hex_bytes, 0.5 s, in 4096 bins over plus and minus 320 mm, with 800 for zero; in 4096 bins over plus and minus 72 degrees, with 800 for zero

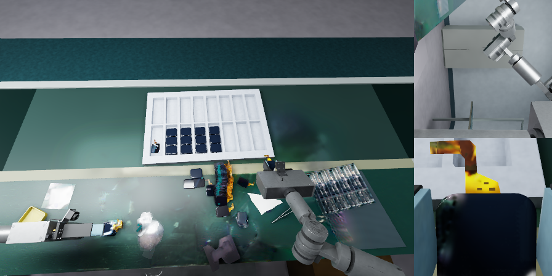R 254 675 212, -4 65 76, 100 0 5, 37. L -287 579 -1, 100 1 5, 1 -100 0, 59. Camera 770, 3 90 43, 100 -3 0

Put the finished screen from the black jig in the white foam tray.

8BE8099D17FE8087F293180080080080080080045B
